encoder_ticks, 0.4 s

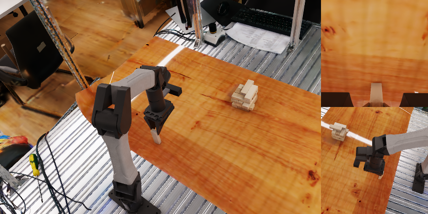R joints 19 104 75 -66 0 13, 249 95 64, -7 -2 -100, 10 -100 1, 21. Camera -165 -516 1002, 41 53 -74, 63 -76 -19
2260,3229,2906,1299,2045,2196,21

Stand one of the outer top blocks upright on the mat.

2259,3233,2909,1309,2043,2196,42
